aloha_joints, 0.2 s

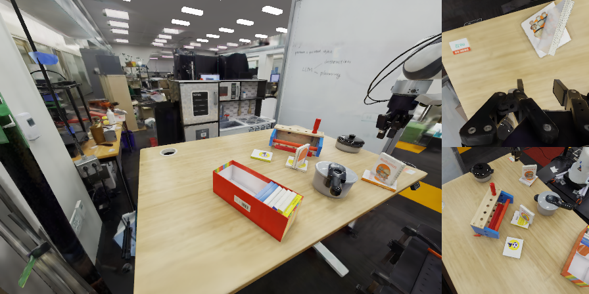R joints -17 -9 -15 -134 -3 124 -12, 400 -261 172, -3 1 -100, 35 94 0, 49. Camera 241 647 406, 77 -46 -45, -50 -86 2
[-0.305, -0.157, -0.264, -2.330, -0.049, 2.160, -0.210, 0.55]

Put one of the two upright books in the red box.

[-0.311, -0.321, -0.229, -2.513, -0.088, 2.214, -0.039, 0.55]
